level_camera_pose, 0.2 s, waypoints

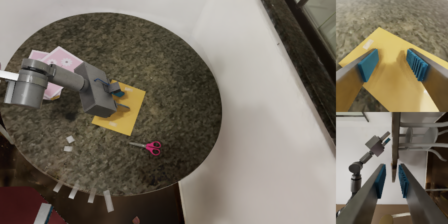R -125 666 65, 12 1 99, 0 100 -1, 23. L 27 638 401, 67 70 26, 37 -1 -93, 50. Camera 666, 24 83 50, 96 -28 0
R469667266512501599500600499023 L507659350567570526537499407050

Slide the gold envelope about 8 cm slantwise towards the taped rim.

R469667266512501599500600498022 L507660350567569526537500407050
